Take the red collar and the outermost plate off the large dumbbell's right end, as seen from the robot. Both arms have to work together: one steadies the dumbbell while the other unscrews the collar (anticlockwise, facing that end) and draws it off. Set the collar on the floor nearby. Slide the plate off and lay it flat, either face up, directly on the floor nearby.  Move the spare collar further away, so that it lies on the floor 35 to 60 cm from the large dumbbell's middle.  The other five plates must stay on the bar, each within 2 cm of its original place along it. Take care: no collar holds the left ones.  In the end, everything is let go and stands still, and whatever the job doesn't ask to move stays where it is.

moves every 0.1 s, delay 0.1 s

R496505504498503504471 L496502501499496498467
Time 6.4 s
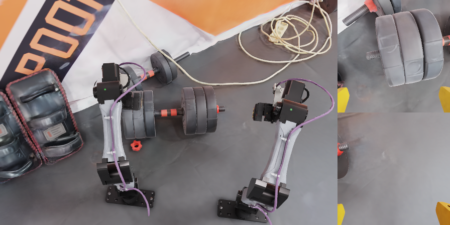C558 R590734399508587549599500485093 L453738416506589545599499489093

R493509508496505507471 L492504501498492495467
R488516513494509513485 L488507502497486491483
R484520516492512517500 L484509503496481488500
R480521517492515520500 L485510503496479485500
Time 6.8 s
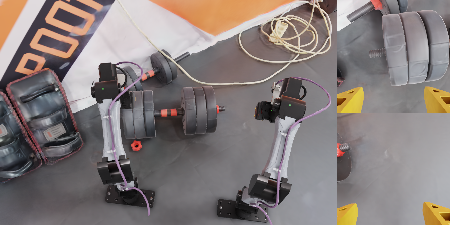C558 R588739403504590544598506479065 L448739416504590543600495501061

R477521518491516523500 L486511504496478484500
R476520518491517524500 L488511503496478483500
R475520518491517524500 L489510504497478483500
R474518518491517524500 L490511505497477483500
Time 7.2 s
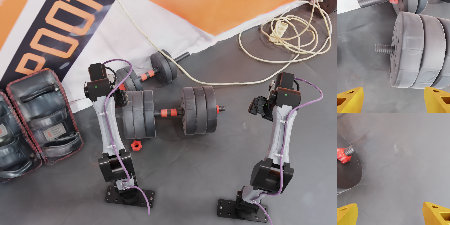C558 R583747409492594534590521463065 L442743417505592540596484524061

R473516519491517524500 L491512506497477483500
R474517520491517523500 L492514506497477483500
R474516522490517523500 L493515507498477483500
R474515522490518522500 L495516507498476483500
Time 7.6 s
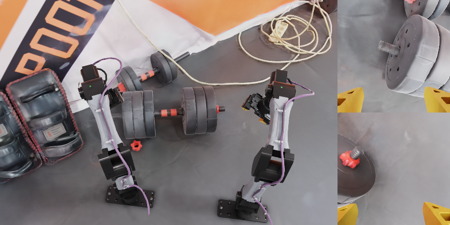C558 R577755414478594526578533446065 L438747418508592537584474547061

R474514522489518521500 L496516508498476483500
R474513523488518520500 L497517509498476483500
R475512523488518520500 L497518509498476483500
R475512522487518520500 L499520509498476483500
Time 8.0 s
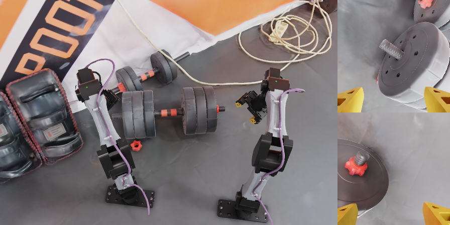C558 R571763421466592518561536430065 L436753419512593536567466566061

R475513520485518519500 L500520509498475483500
R475512520484518519500 L501521509498475483500
R474512520483517518500 L501521510498475484500
R474512519482517518500 L502522510498475484500
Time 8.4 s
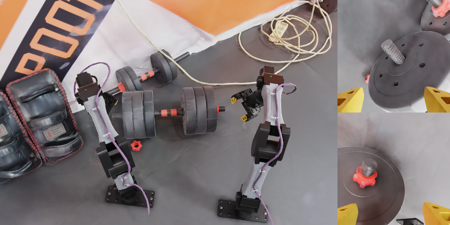C558 R566770428456589512544533416065 L435760420515592535545462581061

R474513517481517518500 L502522510498475484500
R475512513481517518500 L502521510498476484500
R477509510482515516500 L501518510498478485500
R479505508484513514500 L501514509499481487500
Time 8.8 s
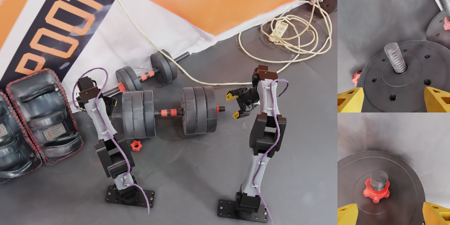C558 R561776434446584506526524407065 L436768422518592535521461590061

R483500505488509511500 L501508507500487490500
R485499502489508511500 L502507505500489491500
R486499500489507510500 L502507504500490492500
R486501501489507510500 L503509503499491492500
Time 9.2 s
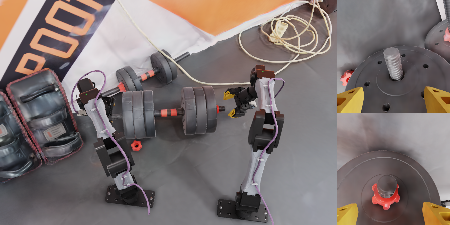C558 R559778437441581505518519403065 L435770423519591537507461592061

R486502501489506509500 L503508503499491492500
R486502500489506509500 L502507503499492492500
R486501501489506509500 L503508503499492492500
R487500500490505509500 L503508502499493493500
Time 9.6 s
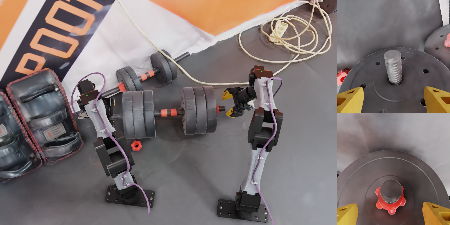C558 R557780439438578504512514402065 L436773424520590538498462592061

R489498499492504508500 L503505501499495494500
R490497496493502507500 L503503501500497495500
R491495495494502506500 L503501501500498496500
R492496495494501505500 L503502500500499496500
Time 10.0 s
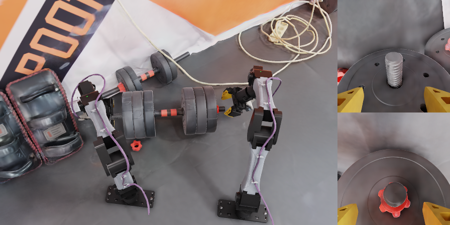C558 R557781439437577503510512401065 L435773424520590538495462592061

R492496495494501505500 L503502500500499496500
R493497495494501504500 L503502500500499497500
R494498493494501503500 L502501500
R497499494496501502500
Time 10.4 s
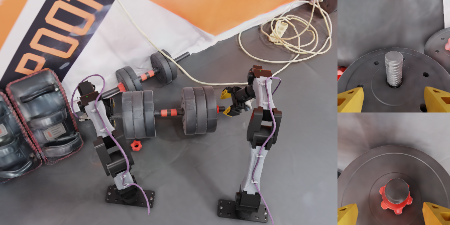C558 R555780439434575502509510401065 L436774424522590538493462592061

R499499496
hold
hold
hold
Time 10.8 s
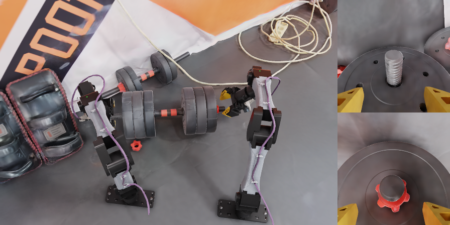C558 R554780438433574501508508401065 L436774424523589539493462592061

hold
R497503499498500500500 L501506502
R493506499496500499500 L502512505
R488510498493500499500 L504519509
R485513499492499499500 L504520511
R486514500492499499500 L505518512
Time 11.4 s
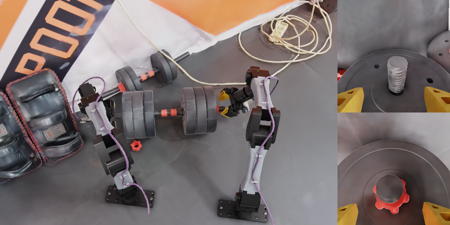C558 R550782438433574495509502400065 L437780425524590537491464593061

R492508501495500499500 L504510510
R495505501496501498500 L502507510
R496503501497501498500 L502507509
R495504501497500498500 L503509508
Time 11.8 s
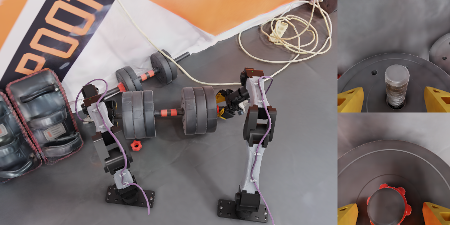C558 R549784437433574493508498400065 L437782427523589539491462592061

R494506501497499498500 L504510506
R495507501496500498500 L503508506
R495507501496500498500 L502508506
R496506501497500498500 L502507506
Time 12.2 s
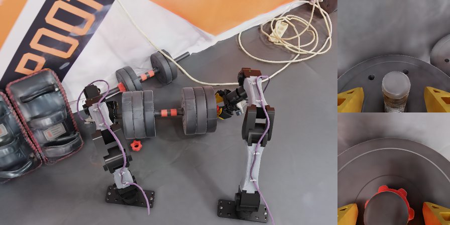C558 R546785437433573490508494400065 L438785429524589539491462592061

R498504501 L501506504
R500503501 L501503503
R500502501 L501502502
R500502501
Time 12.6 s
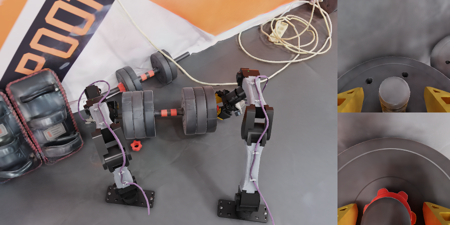C558 R546786437433573490508493401065 L439786430524589539491462592061

R500502501
R500502501
R500502501
R500502501
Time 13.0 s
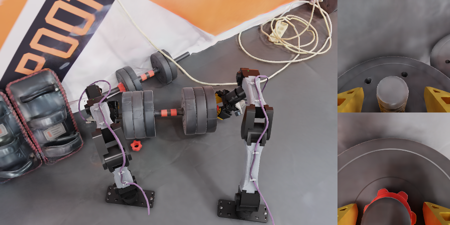C558 R546786437433574489508492401065 L439786430523589539492462592061

R500502501
R500502501
hold
hold
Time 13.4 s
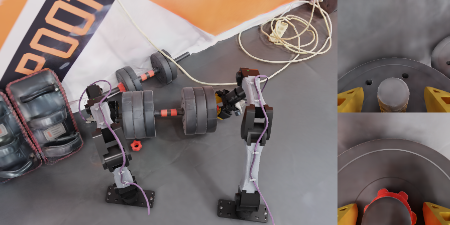C558 R546786437434574489508492401065 L439787430522590539492462592061

hold
R501501501500500500460 L500499500500501499460
R500501501500500500460 L500499500500500499460
R500500501500500500460 L500499500500500499460
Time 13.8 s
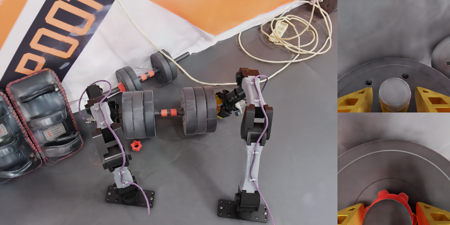C558 R546786438434574489508492401050 L439787430522590539492462592025

R500500500500500500460 L500499499500500499476
R500500500500500500460 L500499499500500499476
L500499499500500499476
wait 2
R500500501505500501490 L501499499498501499490
R500500501510500501490 L501499499497501499490
R500500502518500502490 L501499500496501499490
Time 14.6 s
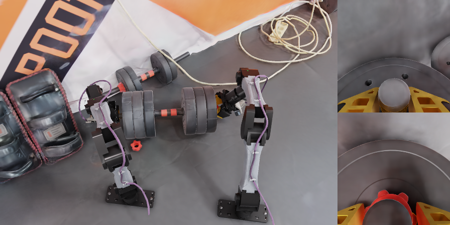C558 R546786438434574490508494400050 L439787430522590538492462592024

R501500503525500502490 L501499500494500499490
R501500503528499502490 L500499499493500499490
R501500505529499502490 L500499499492500499490
R501499506530499502490 L500499499492499499490
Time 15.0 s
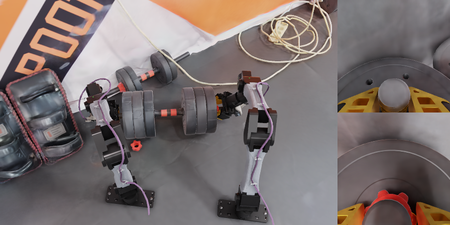C558 R546786438433573508507517402050 L439787430523591534493467594024

R501499506531499503490 L500499498492499500490
R501499506531499502490 L500500498492499500490
R501498506531499502490 L500500498492499500490
R502498505531499502490 L500500498492499500490
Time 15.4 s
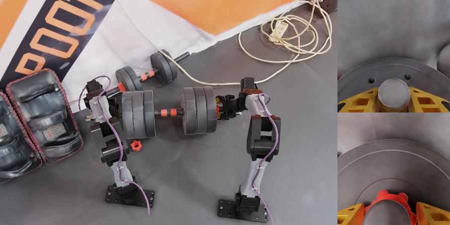C558 R546786438431567528506544410050 L439787430524593527493473596024

R502497505532499502490 L500500498492499500490
R503497505532499502490 L500500499492499500490
R503497505532499501490 L500500499492499500490
R504496505532500501490 L500500498491499500490
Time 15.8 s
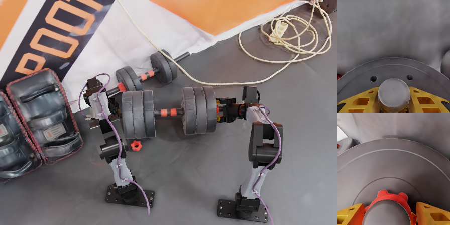C558 R546785439428554545505567426050 L439787430524595521493480598024

R505496504532500501490 L500500499492499500490
R507496504531501501490 L500500499492499500490
R507496504531502501490 L500500499492499500490
R508496503531502501490 L500500499492500500490
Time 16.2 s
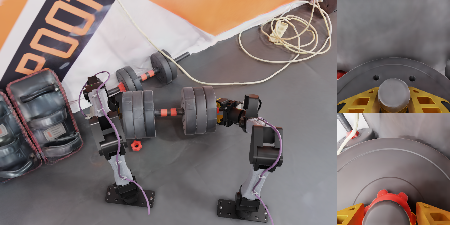C558 R546785440427537557504586448050 L439787429525596515492487599024

R508495503532502501490 L500500499492500500490
R508495502532502501490 L500500499492500500490
R508494501532503501490 L500500499492500500490
R508494501531503502490 L500500499492500500490
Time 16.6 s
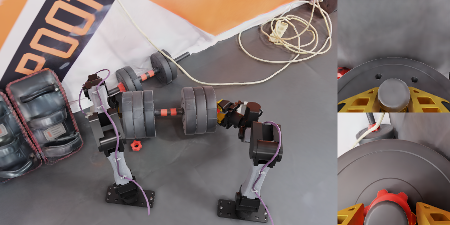C558 R547784440425517564501597476050 L439787429526596508492494599024

R509494500531503502490 L500500499492500500490
R513495498522504501490 L500500500494500500490
R517494496513504501490 L500500501497501501490
R522495495506503500490
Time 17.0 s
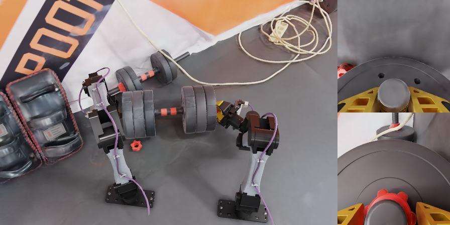C558 R549784442426500567499600498050 L439787429526596502490500600024

R526496496504503500490
R524496495504501499490
R517496495504500499490
R520495497504502499490
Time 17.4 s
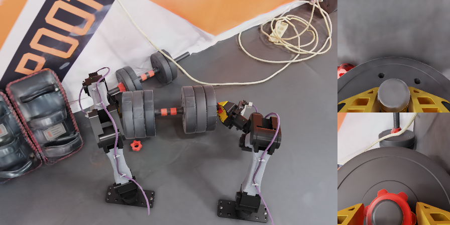C558 R552784441425500566498600499050 L439787429526596502491501600024

R521495499504503499490
R523495501504504499490
R524495503504505499490
R524495504503505499490
